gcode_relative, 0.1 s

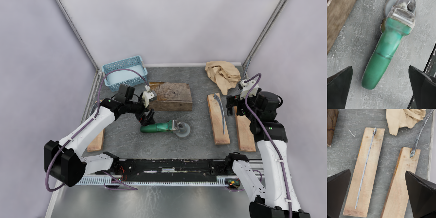R 262 -313 248, 88 7 -47, 17 -97 19, 86. L 237 106 167, 21 -72 -66, -88 -43 18, 86. Camera -113 13 855, 49 3 -87, 1 -100 -3

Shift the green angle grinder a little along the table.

T2 G91 G1 X-1.8 Y-2.3 Z-5.6 A2.2 B-0.8 C-3.2 S86.2
